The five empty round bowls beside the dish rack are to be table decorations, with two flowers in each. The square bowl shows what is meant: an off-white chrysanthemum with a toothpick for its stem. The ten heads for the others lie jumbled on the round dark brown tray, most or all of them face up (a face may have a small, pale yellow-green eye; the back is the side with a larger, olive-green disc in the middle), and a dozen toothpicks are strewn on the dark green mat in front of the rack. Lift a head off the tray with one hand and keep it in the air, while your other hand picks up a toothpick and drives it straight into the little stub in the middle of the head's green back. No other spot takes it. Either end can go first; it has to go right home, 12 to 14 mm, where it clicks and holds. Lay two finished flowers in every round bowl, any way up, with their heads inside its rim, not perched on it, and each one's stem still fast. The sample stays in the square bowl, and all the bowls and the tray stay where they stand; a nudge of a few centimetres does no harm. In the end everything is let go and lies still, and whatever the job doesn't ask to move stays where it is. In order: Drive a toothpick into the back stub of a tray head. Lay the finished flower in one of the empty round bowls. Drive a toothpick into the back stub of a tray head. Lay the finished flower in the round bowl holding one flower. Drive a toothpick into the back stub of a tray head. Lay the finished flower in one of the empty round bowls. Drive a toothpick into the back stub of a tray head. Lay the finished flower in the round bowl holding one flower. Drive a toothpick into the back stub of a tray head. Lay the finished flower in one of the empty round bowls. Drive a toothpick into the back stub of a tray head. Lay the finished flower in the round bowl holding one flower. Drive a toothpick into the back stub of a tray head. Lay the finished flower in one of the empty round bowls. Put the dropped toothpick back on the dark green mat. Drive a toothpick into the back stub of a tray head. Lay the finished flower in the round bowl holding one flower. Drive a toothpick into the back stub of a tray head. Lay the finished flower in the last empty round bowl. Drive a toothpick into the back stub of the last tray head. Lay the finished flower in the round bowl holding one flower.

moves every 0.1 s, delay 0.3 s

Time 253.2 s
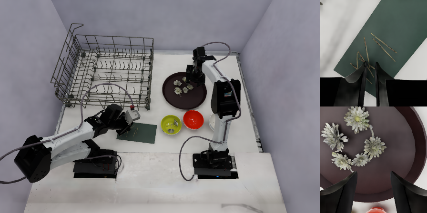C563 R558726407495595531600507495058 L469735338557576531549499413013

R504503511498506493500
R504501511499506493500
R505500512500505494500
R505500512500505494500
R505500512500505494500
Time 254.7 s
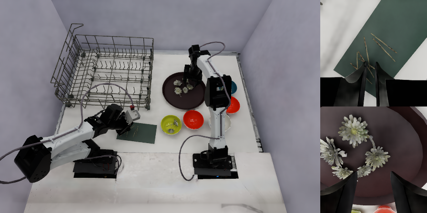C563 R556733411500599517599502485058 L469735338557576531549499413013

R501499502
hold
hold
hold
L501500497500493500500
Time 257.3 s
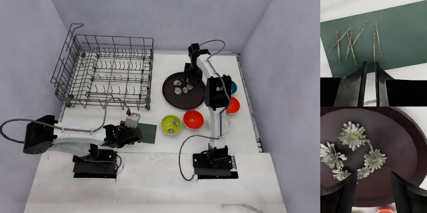C563 R557731413504598520599500483058 L473736329519577561595501470013

hold
hold
hold
hold
R501504500501500500500 L501503501
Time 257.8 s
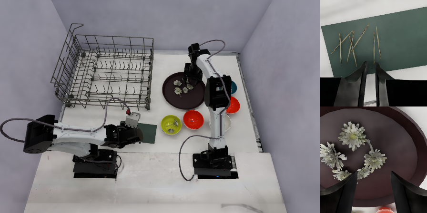C563 R557731413504598520599500483058 L473734331517575564596502472013

R501508500 L502506503
R501512500502499499500 L503508504
R501516496 L505509505
R501518495 L504510505
R502515496501500499500 L502510504
R502512497 L501510502
R502512496 L499510501
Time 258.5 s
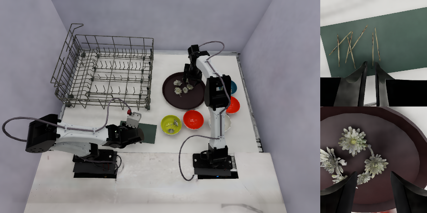C563 R557734413503598521599500483058 L474735331517575564596502472013

R502508497 L498510501
R502508497 L497510501
R502508495 L497509500
R502509494 L498509500
R502510494 L497510499
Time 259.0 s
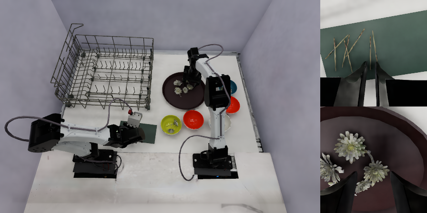C563 R557739414503597523599501483058 L475737332518574565596501472013

R502509494 L497510499
R502508493 L496509499
R502507493 L497508499
R503507492 L497507499
R503507491 L496507499
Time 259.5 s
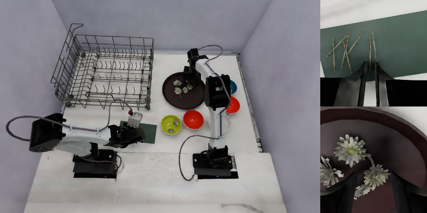C563 R557740415503597524599501483058 L475738332517574565596501472013

R502506492 L496507499
R502504494 L496506499
R502504494 L499504499
R502504494 L501502498
R502504494 L501501498
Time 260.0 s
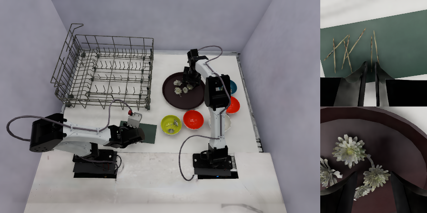C563 R557741414503597524599501483058 L475739332517574565596502472013

R502504494 L500501498
R502504494 L500501498
R502504494 L500501498
R502504494 L500501498
R502504494498500499494 L500501498498501500487
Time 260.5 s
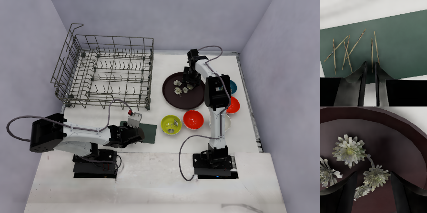C563 R557741414503597524599501483058 L475739333518574565596502471013

R502504494498500499494 L500501498498501500487
R502503494498500499488 L498501498499501501493
R500503495498500500488 L496501499
R499503495498500500488 L497501499
R499502495498500500488 L496501499
R499502495498499500488 L497501499
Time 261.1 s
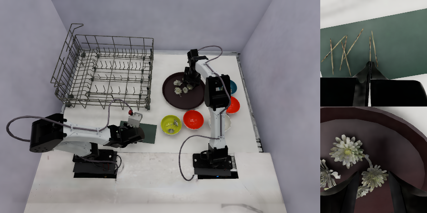C563 R558741414504597524599500483048 L475739332519575563596500471000

R499502495498500500488 L497501499
R499502495498500500488 L497501500
R499502495498500501488 L497501500
R499502495498500501488 L497501500
R499502495498500500494 L497501500
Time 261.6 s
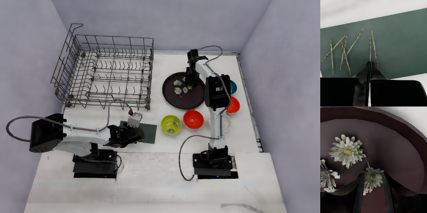C563 R558741414505597524599499484031 L475739332519575563596500471000

R499502495498500500494 L497501500
R497482494499498501494 L500489500500504500500
R495462493499497501504 L502477500500508499500
R491449490501494501500 L509471500500512496500
R487436490504491502500 L518467502501514491500
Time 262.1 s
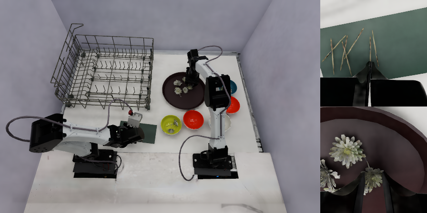C563 R558741414505597524599499484030 L475739332519575563595501470000

R484431497509490503500 L524469503501513490500
R481427499513487503500 L530469503501515488500
R480430499514486503500 L535469504502516486500
R480437497513485503500 L538467504502516484500
R479439493513484503500 L542463506504516481500
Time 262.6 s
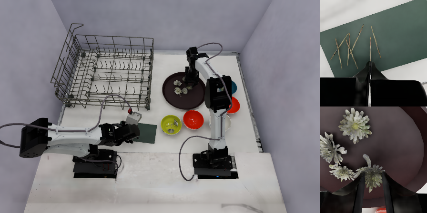C563 R555731408502598521600500490030 L474734331527577558590500457000

R480442490512484503500 L544459506505517479500
R482446489511485503500 L543458507505516479500
R483447485511484503500 L542455508507516479500
R483447483512483503500 L541452508509516479500
R485452482511485503500 L539452508510515479500
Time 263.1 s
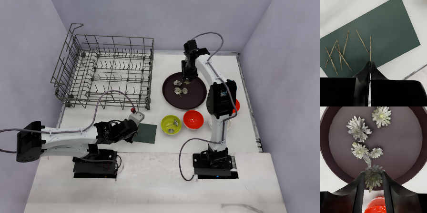C563 R548714406495594533600502507030 L478730329542576549581493442000

R482446479513483503500 L540445509513517477500
R481442477514481504500 L540440510515518475500
R480439472515479504500 L541435510516520474500
R481437468516477504500 L542432510517521473500
R483439465517477503500 L546428511516522472500
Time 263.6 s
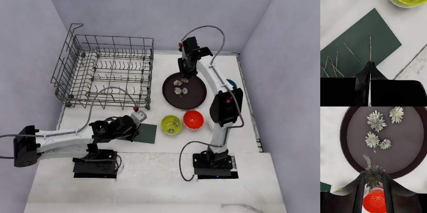C563 R541699399486590541597503525030 L484724329559569542568487428000

R489455475513483502500 L541437510513517476500
R489458475513483502500 L545430511513517474500
R490459474513483503500 L550424512512518472500
R491469479510486502500 L544431512510514475500
R491460473513484503500 L548424514511515472500
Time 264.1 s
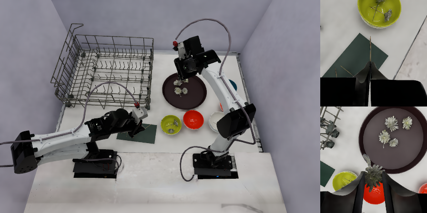C563 R535681387473583549588500548030 L492714331577554534549484414000

R494467483511489503500 L537435509510512476500
R494465476512486503500 L540429513511514474500
R493461470514484503500 L542423516512516472500
R494468476512486503500 L537429515512514475500
R494463471514485504500 L536426515514516474500
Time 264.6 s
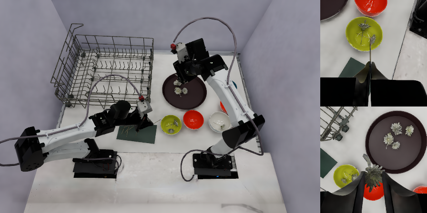C563 R533672379464577552579496561030 L502703333588541523533479408000

R495461469515484504500 L534424514516518473500
R495470476512486503500 L528432513515515476500
R496467471514485503500 L527432515517516476500
R498466468515484503500 L524433513519519476500
R499466462517482503500 L523432518522521476500
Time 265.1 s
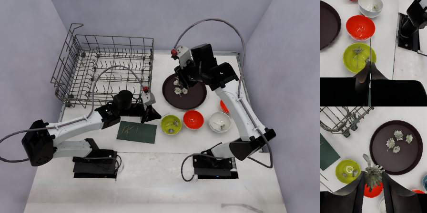C563 R532663368454570554568489572030 L512692339596525510516478404000

R501463458519480504500 L519434520524521476500
R501469469516485504500 L513444512521517479500
R499474472515484504500 L509448510523518480500
R496478475515483503500 L507452511524520481500
R491489483516481503500 L504457519527521482500
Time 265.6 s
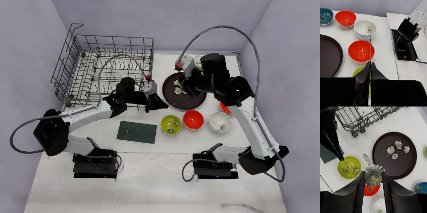C563 R533653354442560555554478581030 L519681346600508495496487401000

R487492490518479504500 L500463522529521483500
R487490497516484505500 L498469512525516486500
R485488506515486505500 L497472506522514487500
R485486512514489506500 L498474502519511489500
R486489513513491506500 L499476505518509490500
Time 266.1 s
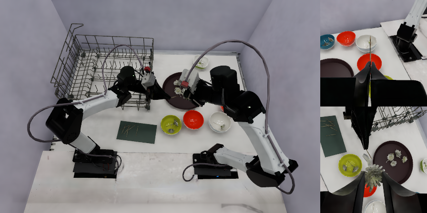C563 R533653345432554550538468587030 L520674354597498476476504403000

R487488511512492506500 L499479509515507491500
R488485509512492506500 L499481508514506492500
R489483509511493507500 L500482509513505492500
R490484509511494506500 L500483508512504493500
R490486509510494506500 L500482509512504493500
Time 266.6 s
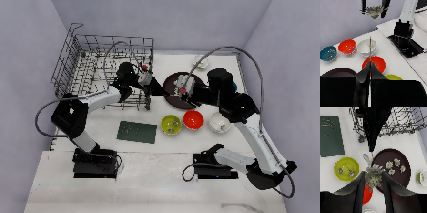C563 R529657347427551545528463588030 L519672355593495464465518408000

R492484507510495506500 L500482508510503494500
R494482506509496506500 L501483507509502494500
R495479505508497505500 L501484505507501495500
R496479504508497505500 L501485505506500496500
R496480504507498505500 L501485505505500496500
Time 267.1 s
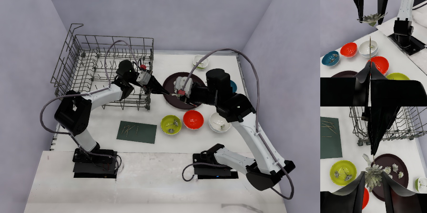C563 R527659349424548543524460588030 L518671356591495458461525412000

R496480504507498505500 L502486505505499496500
R497481503506499505500 L501487505505499496500
R498484502505499504500 L501493504503499498500
R499487501503500502500 L501497503
R500491500 L501499502
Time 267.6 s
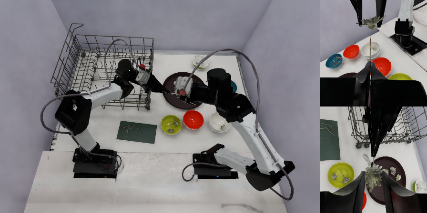C563 R527658349422545543523457587029 L519669356590494457461530413000

R500495500
L500502501
R500504500 L500502501
R500504500 L500502501
R501504500
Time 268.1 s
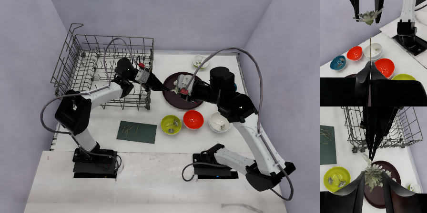C563 R526653350420541545524454586029 L519667357590494457461533414000

R501504500
R501504500
R501503500
R501503500
R501503500
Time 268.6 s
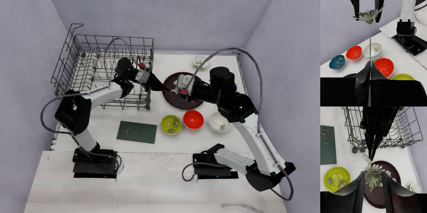C563 R526653350420541545524454586029 L519667357590494457461532414000

R501502500
hold
hold
hold
hold
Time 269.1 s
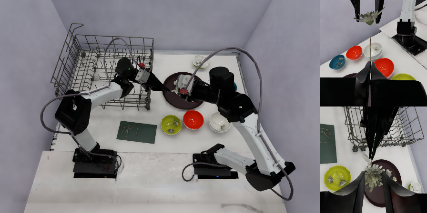C563 R527654350421542545525455586029 L519667357590494457461532414000

hold
R500499499507495499500
R499499498513490497500
R499499497518486495500
R498500495520483494500
R498501495521482494500
R497501495521481494500
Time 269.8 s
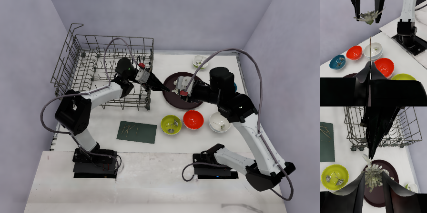C563 R527654350420541544520450584029 L519667357590494458462532413000

R496502495522481494500
R496501495522480494500
R496503495522480494500
R495503495522480494500
R494506494521479493500
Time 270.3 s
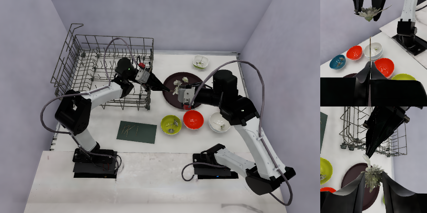C563 R527653348416539538501430571029 L519667357590494458462532413000

R494507493521479493500
R495508493520479493500
R495512493519480492500
R495513493512484494500
R496513493506489496500
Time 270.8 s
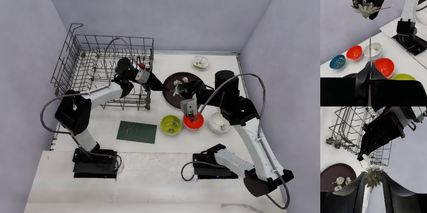C563 R526651348413536532483415550029 L519667357590494458462532413000

R497513494501493498500
R498513495498495499500
R498514496496496500500
R498513496495497500500
R499512496495498500500
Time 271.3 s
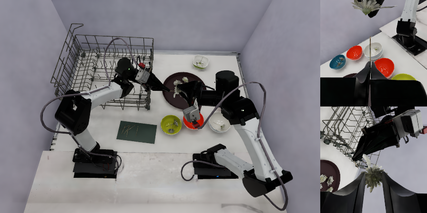C563 R526651347411536527471408529029 L519667357590494458462532413000

R499506497497498500500
R500502498
hold
hold
hold
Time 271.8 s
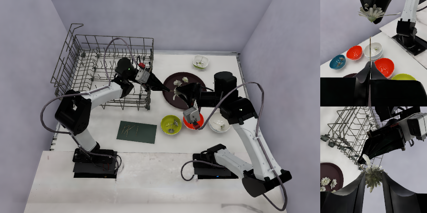C563 R525654346410537523470410531029 L519667357590494458462532413000

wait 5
R499501502499499501500
R498503504498498501500
R497505506497497501500
R497504505498497501500
R497501502499497501500
R498498498
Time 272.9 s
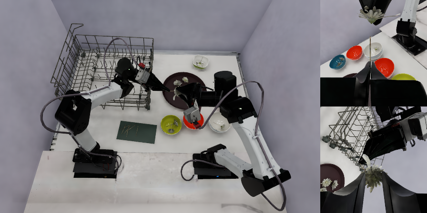C563 R525655347410537521470410532029 L519667357590494458462532413000

R499497496
R500496496
R500497497
R500497497
R500497498
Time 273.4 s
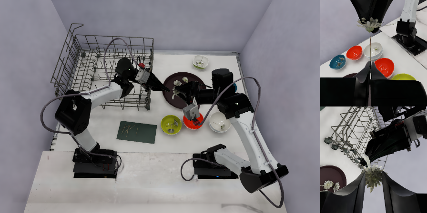C563 R524657349409538518469411534029 L519667357590494458462532413000

R500497498
R500498499
hold
hold
hold
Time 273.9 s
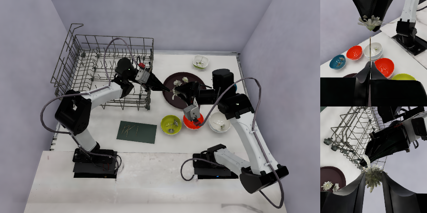C563 R524656348409537518470411534029 L519667357590494458462532413000

R500500500500499502500
R500500500501498504500
R500501500501498504500
R499502500501499503500
R498502501
R498503502
R498504502
R499504502
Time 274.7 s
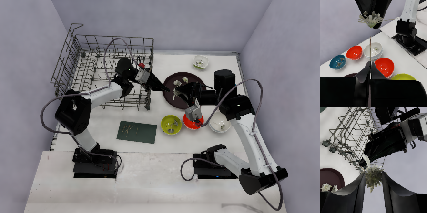C563 R525655347408534517472410533029 L519667357590494458462532413000

R500502502
hold
hold
hold
hold
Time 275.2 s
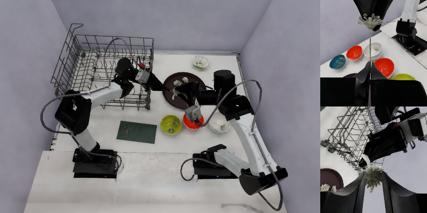C563 R524656348407534517473409532028 L519667357590494458462532413000

R501502500500499500500
R502503500500499501500
R502503500
hold
R500498499
R500497499
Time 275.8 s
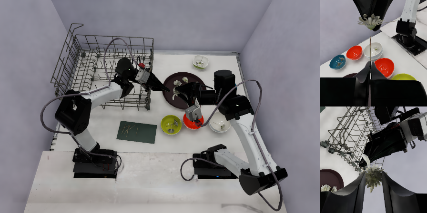C563 R525656348407533516473409533028 L519667357590494458462532413000

R500498499
R500498500
hold
hold
hold
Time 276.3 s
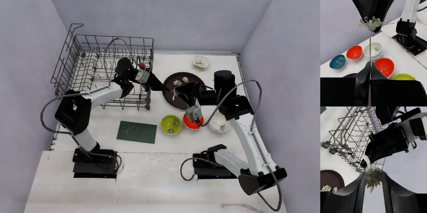C563 R525657348407533516474409533028 L519667357590494458462532413000

hold
R499502502
R499504504498500500500
R499506505
R498508506496500499500
R498509506496500499500
R498510506496500498500
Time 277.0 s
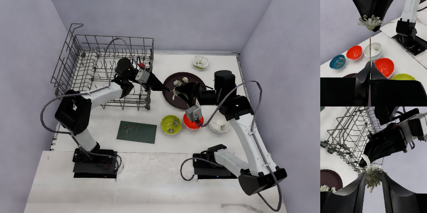C563 R525656348407532516474409531028 L519667357590494458462532413000

R498509506496500498500
R498509505496500499500
R497509505495500498500
R497509505495500498500
R497508504496500498500
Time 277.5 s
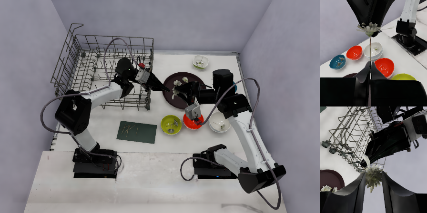C563 R524658350407534515473410534028 L519667357590494458462532413000

R499506503497501499500
R499505502497501499500 L501499498
R499505503497501499500 L502499498
R499506503497501499500 L501499498
R499506503497501498500
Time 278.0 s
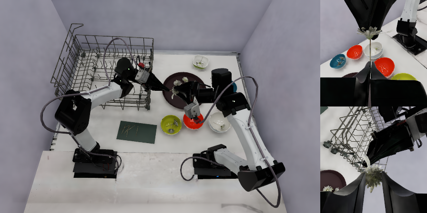C563 R524659351407534514472410535028 L518668358591494458462532413000

R500505502497501499500
R500504502497501499500
R500504501
R500503501
R500503501
R500502501 L500498499
R500502501 L500498500
L500498500
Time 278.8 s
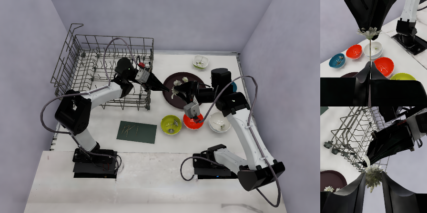C563 R524660351407534514473411536028 L518668358591494458462531413000

L501498499
L501498499
L501498500
L500498500
L500498500
L500498499
L500498499
L500498500
R502499499
R502499499
R501502500
